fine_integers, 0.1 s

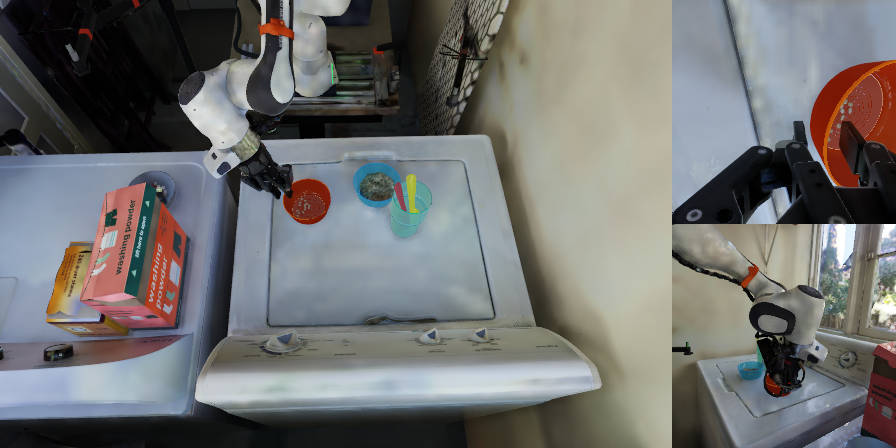R 574 -55 59, 11 40 -91, 17 89 42, 31. Camera 1128 66 958, -46 1 -89, 2 100 0
57357,-5487,5861,2970,29828,6463,3134

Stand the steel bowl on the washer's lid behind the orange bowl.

56459,-10120,10206,3554,29889,6315,3112
